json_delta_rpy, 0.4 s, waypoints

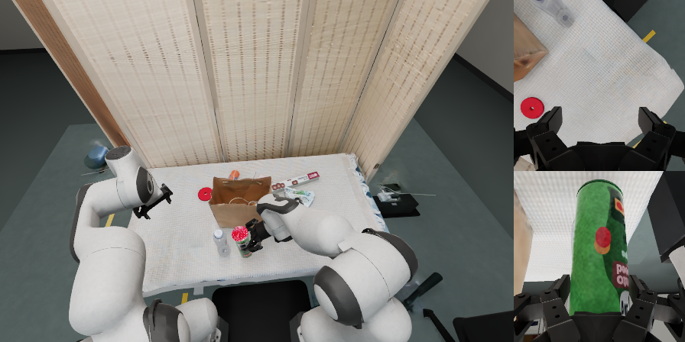R 331 60 170, -13 76 -64, -99 -12 5, 65. L 391 382 373, 0 0 -100, -71 70 0, 85. Camera -55 0 1165, 62 -1 -79, -3 -100 -1

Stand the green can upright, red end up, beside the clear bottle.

{"right": {"position": {"x": 6.9, "y": 13.4, "z": -31.6}, "rotation": {"roll": 5.4, "pitch": -2.2, "yaw": -4.1}, "grip": 0.30}, "left": {"position": {"x": 0.0, "y": -0.1, "z": 0.0}}}
